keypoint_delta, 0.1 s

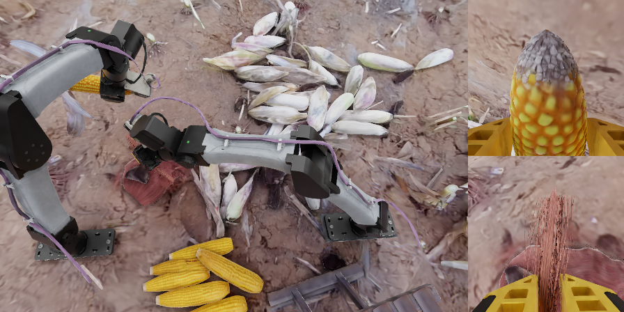R -235 626 293, -70 66 27, 56 27 78, 11. L -337 591 488, -42 85 32, -4 34 -94, 48. Camera 991, 3 91 41, 100 -4 0

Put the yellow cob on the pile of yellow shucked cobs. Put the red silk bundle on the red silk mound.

R486529504511511507508507499 L500500500501485540498514460
